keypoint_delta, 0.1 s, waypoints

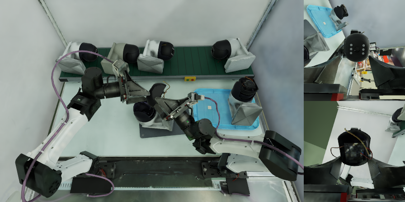R 7 627 368, -60 -38 70, -19 92 34, 73. L -44 617 390, 96 14 24, 21 -93 -31, 86. Camera 951, -2 86 51, 100 2 0

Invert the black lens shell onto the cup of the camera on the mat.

R501500501490539515506465486 L502495500501495493501502502
